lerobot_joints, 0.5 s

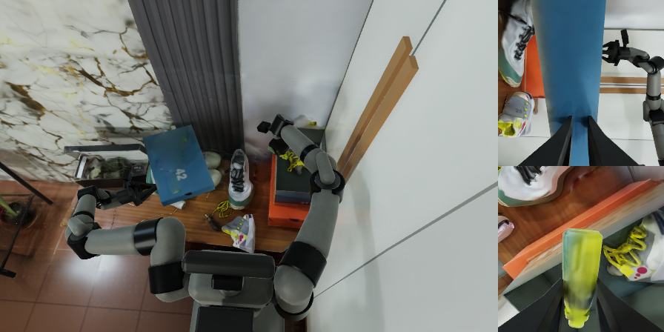R joints -82 18 -78 -60 37 58 -52, 540 -122 328, 3 7 -100, 85 -52 -1, 25. L joints -17 72 -29 -67 83 58 -90, 366 364 265, 44 -90 -2, 2 -1 100, 13. Camera -117 -41 1346, 49 3 -87, 8 -100 1
{"right_j1.pos": -81.5, "right_j2.pos": 18.5, "right_j3.pos": -77.6, "right_j4.pos": -59.7, "right_j5.pos": 36.6, "right_j6.pos": 57.8, "right_j7.pos": -52.4, "right_grip.pos": 28, "left_j1.pos": -17.1, "left_j2.pos": 71.7, "left_j3.pos": -29.5, "left_j4.pos": -66.9, "left_j5.pos": 82.8, "left_j6.pos": 57.8, "left_j7.pos": -89.6, "left_grip.pos": 14}

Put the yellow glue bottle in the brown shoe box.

{"right_j1.pos": -78.0, "right_j2.pos": 20.3, "right_j3.pos": -73.1, "right_j4.pos": -54.0, "right_j5.pos": 40.9, "right_j6.pos": 63.7, "right_j7.pos": -45.8, "right_grip.pos": 0, "left_j1.pos": -14.3, "left_j2.pos": 71.5, "left_j3.pos": -24.5, "left_j4.pos": -68.1, "left_j5.pos": 81.8, "left_j6.pos": 59.8, "left_j7.pos": -90.1, "left_grip.pos": 0}
